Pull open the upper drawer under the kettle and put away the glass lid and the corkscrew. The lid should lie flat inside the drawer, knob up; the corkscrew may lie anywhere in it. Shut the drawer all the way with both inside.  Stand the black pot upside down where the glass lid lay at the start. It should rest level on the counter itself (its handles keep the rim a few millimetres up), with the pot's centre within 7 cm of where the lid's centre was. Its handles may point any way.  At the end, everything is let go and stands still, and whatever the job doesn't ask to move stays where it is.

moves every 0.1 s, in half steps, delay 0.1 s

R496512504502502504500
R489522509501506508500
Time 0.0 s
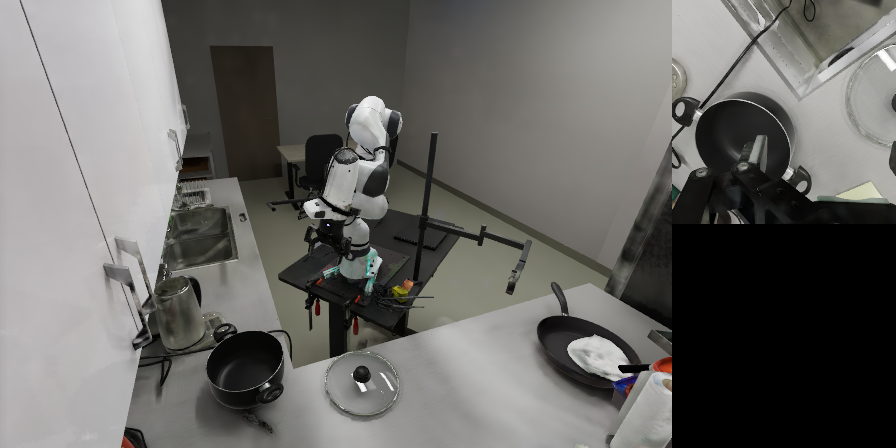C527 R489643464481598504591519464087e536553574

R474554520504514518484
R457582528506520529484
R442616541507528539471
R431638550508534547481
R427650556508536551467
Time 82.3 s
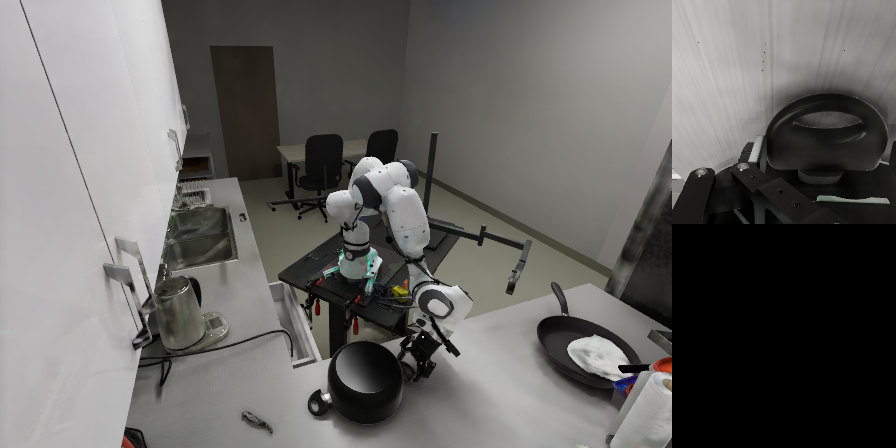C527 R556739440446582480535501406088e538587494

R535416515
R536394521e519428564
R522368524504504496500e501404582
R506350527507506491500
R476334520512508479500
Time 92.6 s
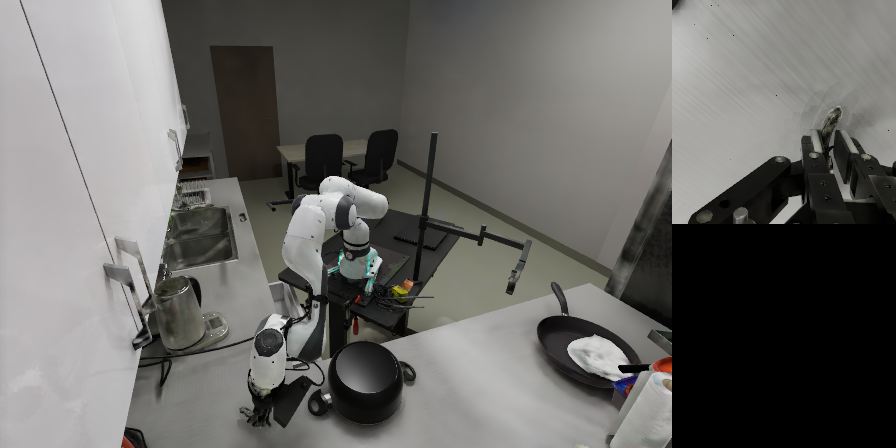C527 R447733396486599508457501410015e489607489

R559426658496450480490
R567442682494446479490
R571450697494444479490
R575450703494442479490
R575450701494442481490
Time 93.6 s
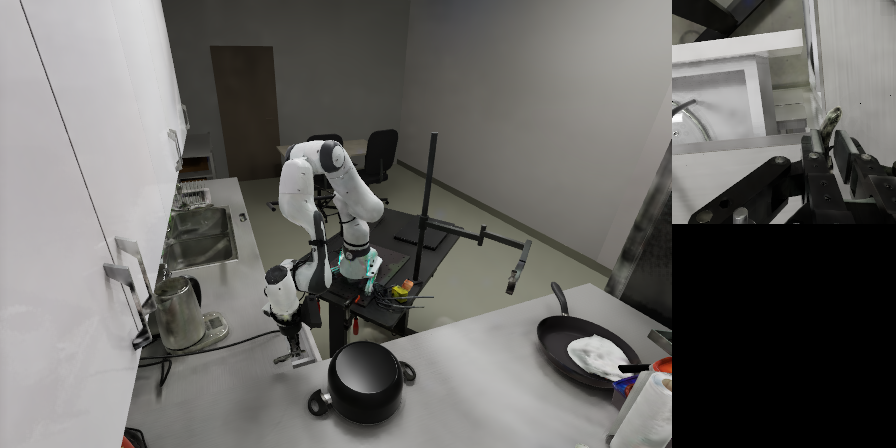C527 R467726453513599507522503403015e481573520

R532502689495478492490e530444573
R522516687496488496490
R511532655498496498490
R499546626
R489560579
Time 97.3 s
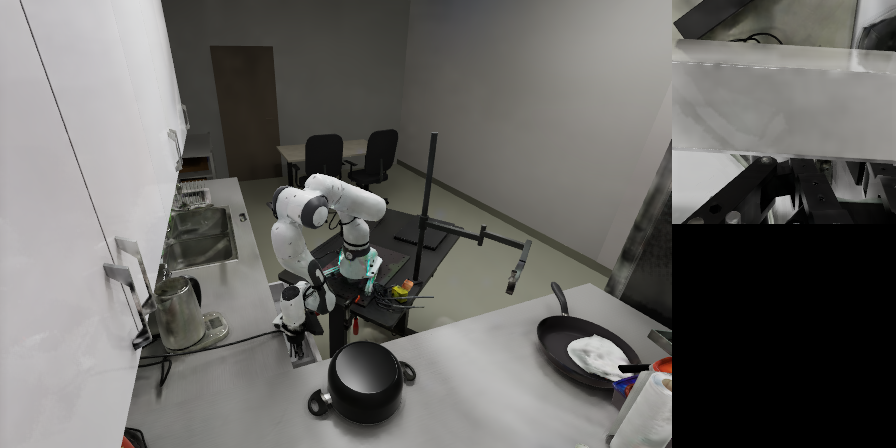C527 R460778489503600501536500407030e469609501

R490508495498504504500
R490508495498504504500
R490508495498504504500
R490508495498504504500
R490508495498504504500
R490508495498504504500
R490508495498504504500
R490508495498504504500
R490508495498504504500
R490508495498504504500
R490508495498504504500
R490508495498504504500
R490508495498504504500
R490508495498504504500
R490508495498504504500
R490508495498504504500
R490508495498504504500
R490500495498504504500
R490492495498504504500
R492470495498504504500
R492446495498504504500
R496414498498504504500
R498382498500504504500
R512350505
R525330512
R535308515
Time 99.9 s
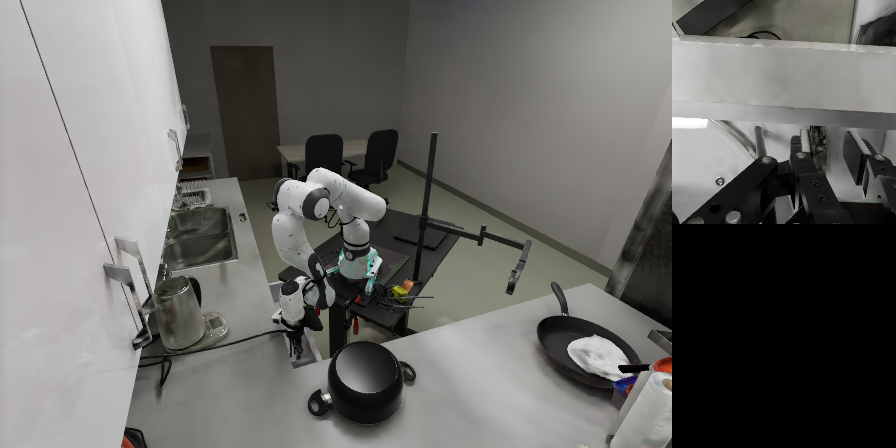C527 R460769488502600501535500406030e471601504

R541294518
R542302524503504490500
R544316530508504477500
R537352541514504455489
R514392545511502463489
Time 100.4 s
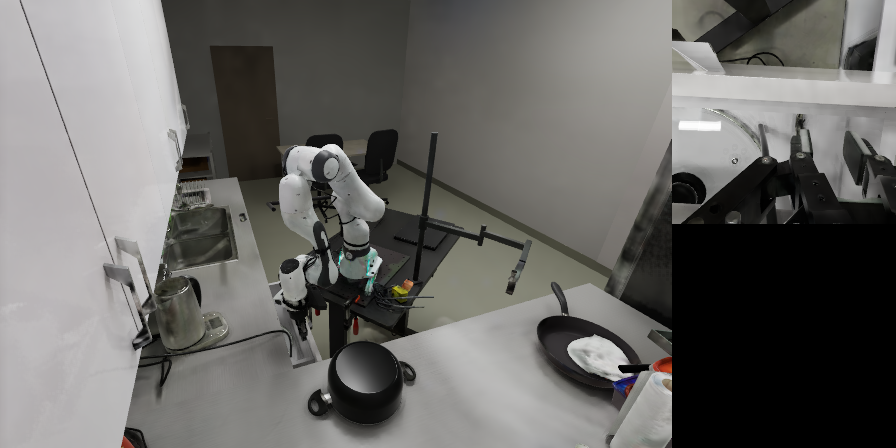C527 R467743488511599505535501406028e477577519

R510420551516502449492
R522444550522500434493
R530456543527500420493
R523474540532490451491
R517494542540478481500
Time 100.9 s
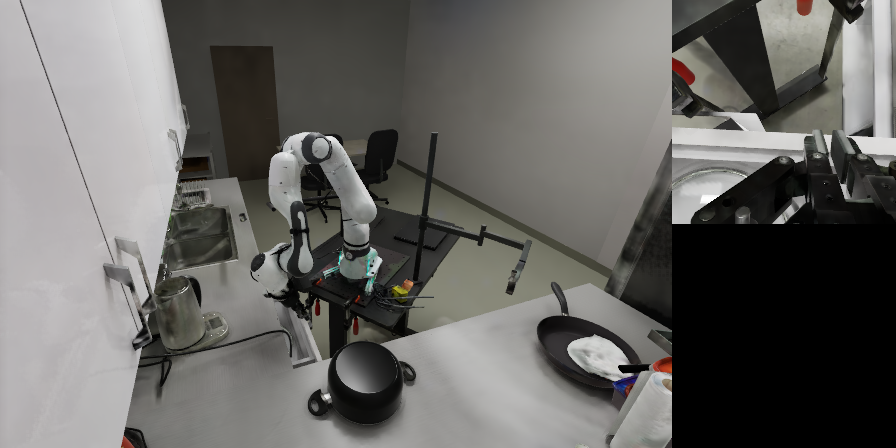C527 R472729499548586520535502406011e472571537

R518514552547462518493
R512522565554450545500
R506528569555446559492
R502530568553446563500
R500540566536464547500
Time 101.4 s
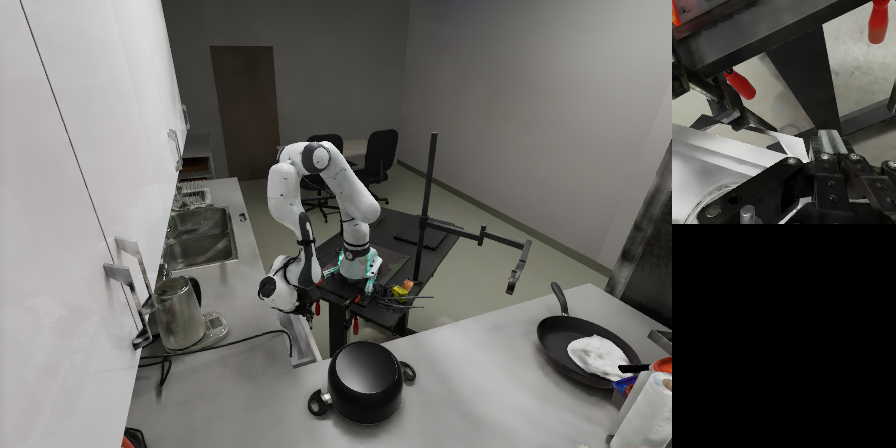C527 R475734508531578555555532423001e471577526

R497552564519482532500
R493564562506494519500
R489576559499502512500
R495582554497502510500
R502586546495502508500e485558461
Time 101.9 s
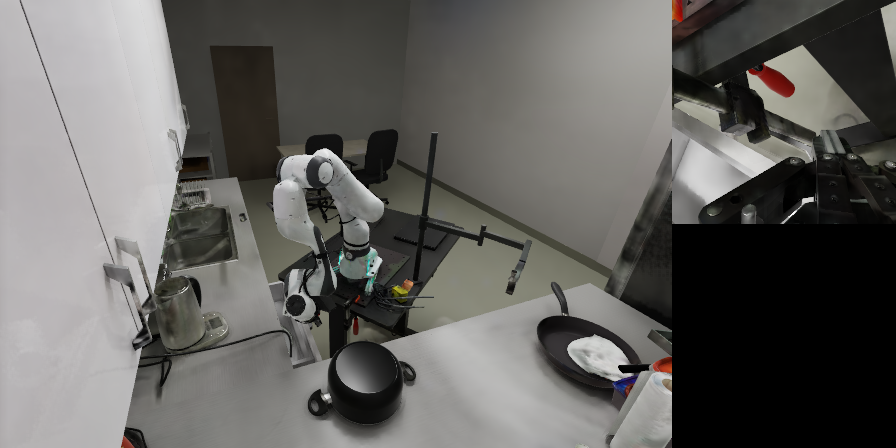C527 R477745519513573567559549436000e472585514

R503580534495502508500
R500574526497500510500
R495554516497498510500
R491540507497498510500
R488520501495500510500
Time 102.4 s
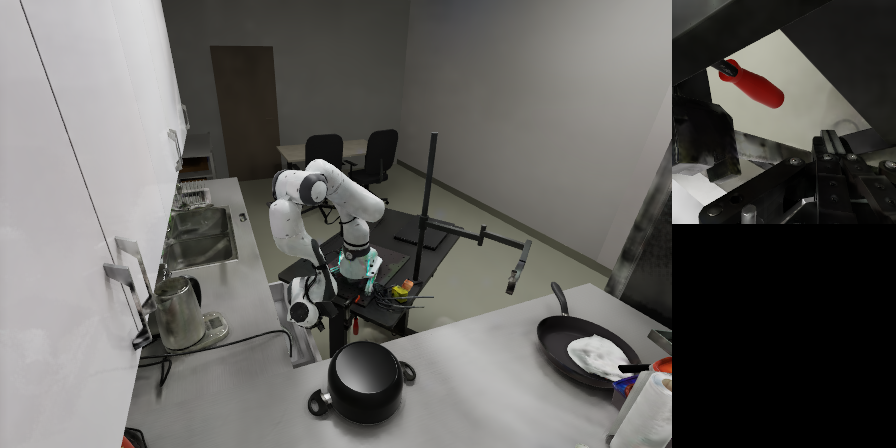C527 R480759526514572568558549435000e468596509

R484508495495500510500
R482498494495500510500
R483494492495498510500
R484494495495498510500
R486494495495498510500
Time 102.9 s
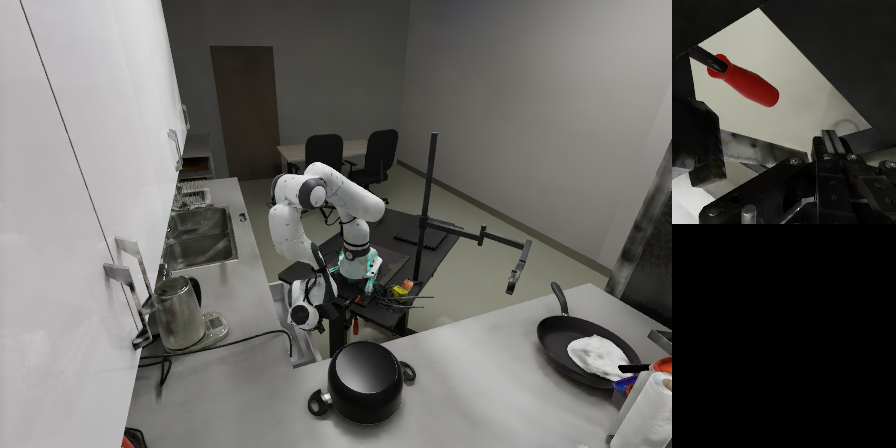C527 R480762527514572568558549435000e468599507

R490492497495500508500
R494490497497500506500
R498488500
R500486502
R502488504
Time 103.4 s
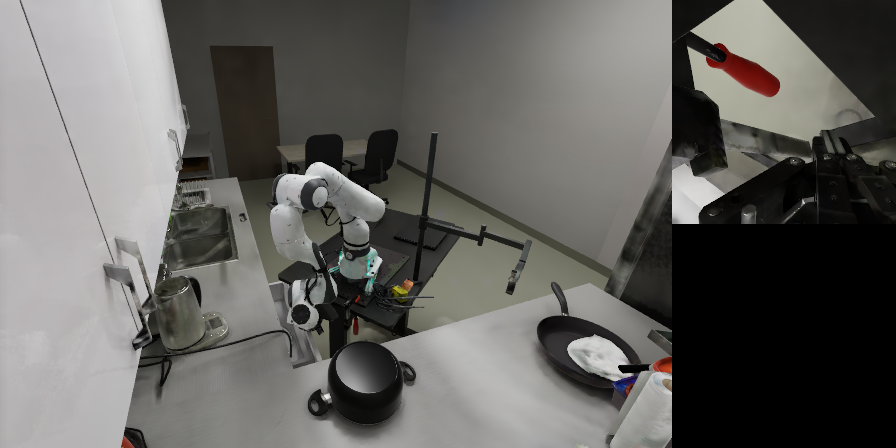C527 R478762526510574567556551435000e469599506

R502492504
R502496502
hold
hold
hold
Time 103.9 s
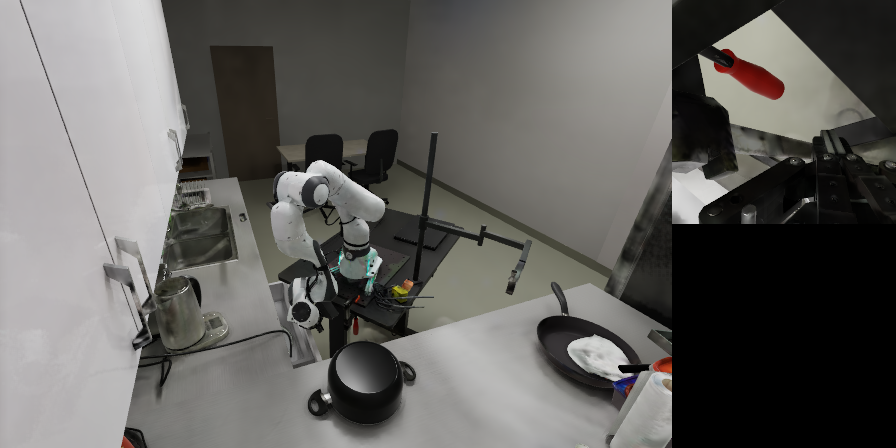C527 R478761526510574566556551435000e470597507

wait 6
R496504498
R492504497498500502500
R479504492495500508500
R467504489495500514500
R451502486494500522500
R441498481492500525500
R434496474491498531500
R420496469489496535500
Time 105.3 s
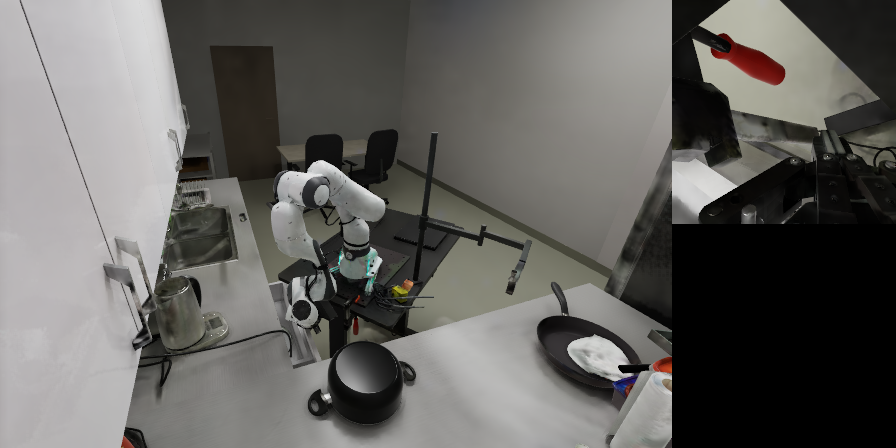C527 R474762525505577564551553432000e471596506

R411494464484496543500
R405494464484496549500
R403492462481498553500
R405490464481498555500
R409490464481498557500
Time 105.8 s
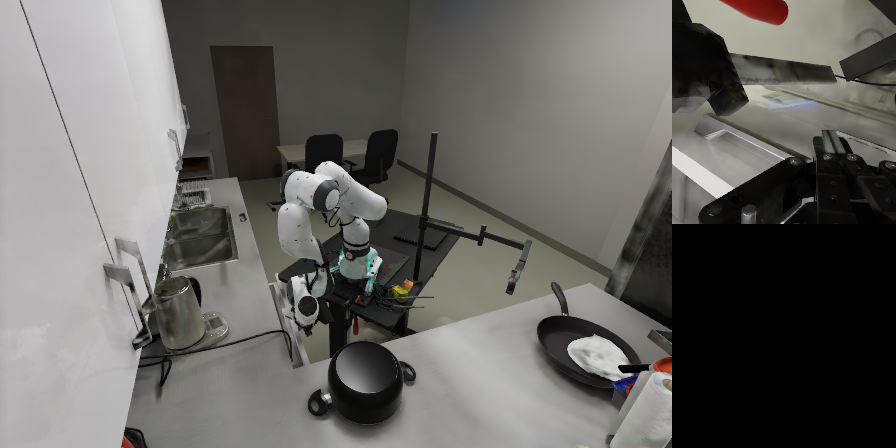C527 R462762521484581556537558427000e479596500

R413492464481498559500
R417496467481498561500
R421500467481498559500e604550431
R423504467481498559500
R421506465481496559500
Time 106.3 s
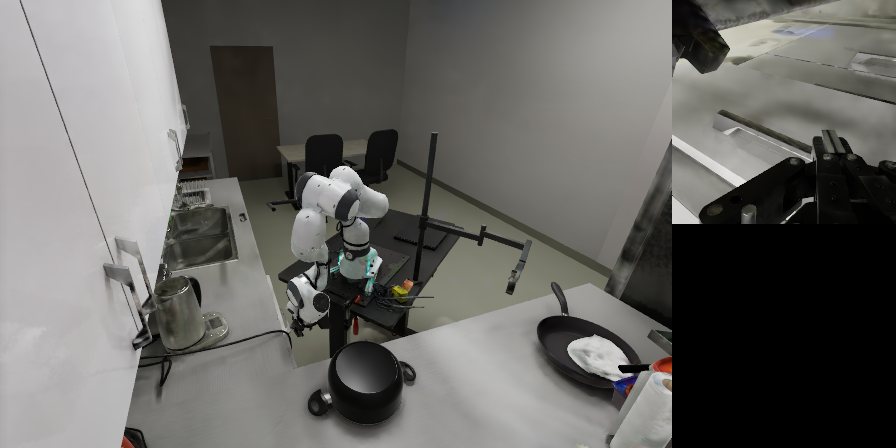C527 R450760517457577547516557420000e494598491

R428508468486496547500
R434508470491496535500
R444506475496496522500
R452504480497496514500
R457502482499496510500
